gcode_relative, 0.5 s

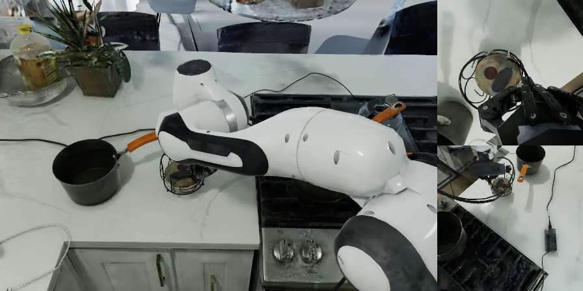R 667 -39 100, 3 0 -100, -100 -4 -3, 5. Camera 148 337 855, 53 -47 -71, -66 -75 0

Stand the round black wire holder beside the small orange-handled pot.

G91 G1 X18.9 Y65.4 Z-22.2 A0.0 B-0.5 C0.1 S0.3
